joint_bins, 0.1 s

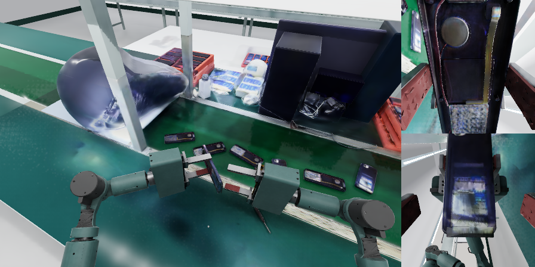R joints 135 -109 88 96 62 -75 -150, 581 -80 187, 30 95 0, -1 0 -100, 78. L joints -116 -129 98 -105 -44 77 -21, 625 -14 187, 31 -95 -1, 1 -1 100, 55. Base. Camera 302 -2 620, 72 1 -69, 1 -100 0

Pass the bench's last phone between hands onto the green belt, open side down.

129 124 125 124 124 132 128 231 128 128 128 128 128 128 128 41 128 128 128
